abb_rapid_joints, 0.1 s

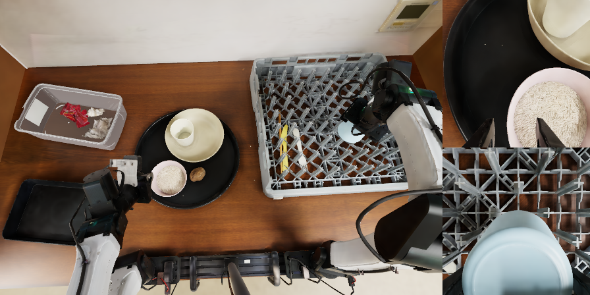R joints -15 98 83 -57 10 28, 366 -378 183, 26 -26 -93, -70 -71 0, 63. L joints 15 55 19 -12 20 10, 260 251 94, 68 -20 -71, -12 -98 16, 31. Camera 69 27 794, 37 -1 -93, -4 -100 0
T_ROB_R: MoveAbsJ [-15.4,97.6,83.0,-57.0,10.5,27.7], vmax, fine, tool0;
T_ROB_R: g_MoveTo 62.9;
T_ROB_L: MoveAbsJ [14.6,55.4,18.5,-12.4,20.1,9.8], vmax, fine, tool0;
T_ROB_L: g_MoveTo 31.4;

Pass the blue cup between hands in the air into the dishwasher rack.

T_ROB_R: MoveAbsJ [-15.6,98.7,75.9,-49.4,10.4,27.3], vmax, fine, tool0;
T_ROB_R: g_MoveTo 43.4;
T_ROB_L: MoveAbsJ [14.0,58.6,16.2,-6.4,19.7,9.3], vmax, fine, tool0;
T_ROB_L: g_MoveTo 31.9;
